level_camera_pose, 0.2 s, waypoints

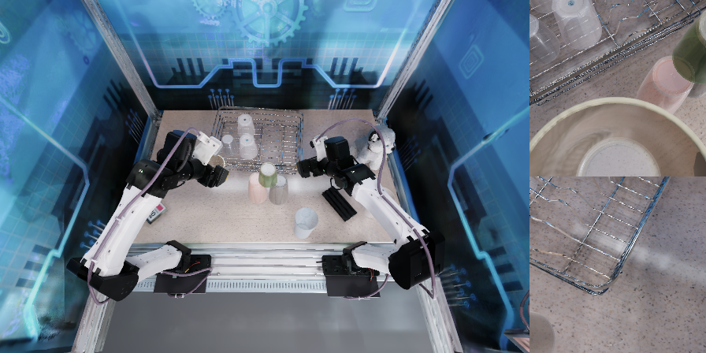R 172 748 497, -28 68 68, 92 0 39, 92. L -159 649 411, 39 73 56, 81 1 -59, 71. Camera 957, 0 87 50, 100 0 0
R543687374472568568592500539092 L460662353539573556581501441071

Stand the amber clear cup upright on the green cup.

R543687374472568568592500538093 L475652344551569551570500429060
